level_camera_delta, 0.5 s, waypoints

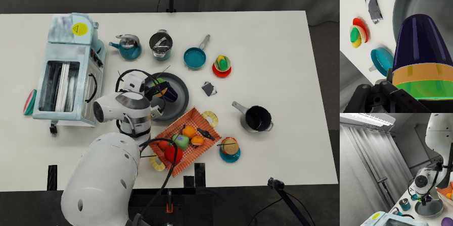R -29 814 284, 55 69 47, -72 68 -15, 79. Camera 920, 1 98 20, 100 -1 0

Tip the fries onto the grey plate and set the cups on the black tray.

R491526496452436446460
